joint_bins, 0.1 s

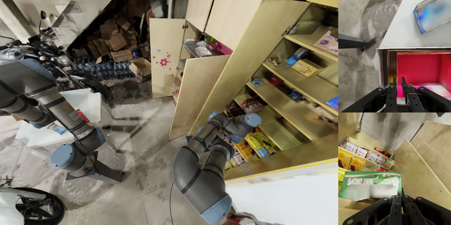R joints -147 -32 -154 -52 99 -187, 63 -692 375, 41 -34 -84, 72 69 7, 2. L joints -52 -121 -128 -22 89 -89, 447 604 101, 1 -1 -100, 80 60 0, 15. Camera -274 -24 1078, 57 -21 -79, -21 -97 11

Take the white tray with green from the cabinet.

134 127 129 126 128 131 0 128 128 128 128 128 128 42
